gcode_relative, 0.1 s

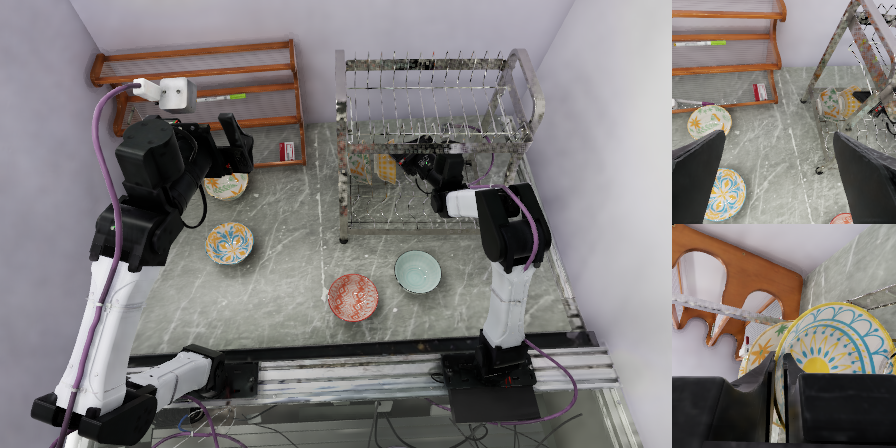R 543 -135 146, 88 46 -12, 13 -46 -88, 7. L 319 209 448, 96 -21 -19, -18 -97 17, 90. Camera -162 33 973, 50 -2 -86, -4 -100 -1

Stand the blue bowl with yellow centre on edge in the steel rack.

T1 G91 G1 X-0.4 Y0.4 Z-0.5 A-0.1 B0.2 C0.1 S33.5
